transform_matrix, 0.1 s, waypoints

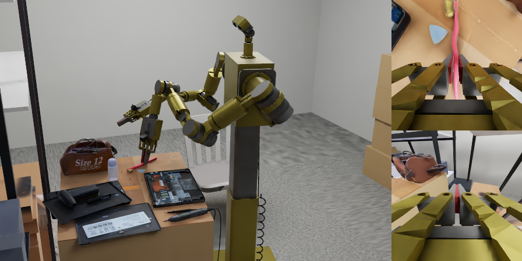R 618 -216 95, 80 51 -31, 54 -84 0, 0. L 501 122 24, 23 20 -95, 67 -74 0, 9. Base. Head 0 43. Camera 509 2003 852, -12 -93 -34, -99 13 0
right matrix: 0.263 0.540 0.799 0.618 0.169 -0.841 0.514 -0.216 0.950 0.000 -0.312 0.095; gripper: 0.000
left matrix: 0.707 0.668 0.234 0.501 0.636 -0.744 0.204 0.122 0.311 0.005 -0.951 0.024; gripper: 0.009
base: 0.000 0.000 0.000
head: 0.000 0.749

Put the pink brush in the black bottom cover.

right matrix: 0.264 0.539 0.799 0.618 0.167 -0.842 0.513 -0.217 0.950 -0.002 -0.313 0.094
left matrix: 0.712 0.665 0.225 0.502 0.634 -0.747 0.200 0.131 0.301 0.001 -0.954 0.056; gripper: 0.001
base: -0.001 0.000 0.000
head: 0.000 0.743
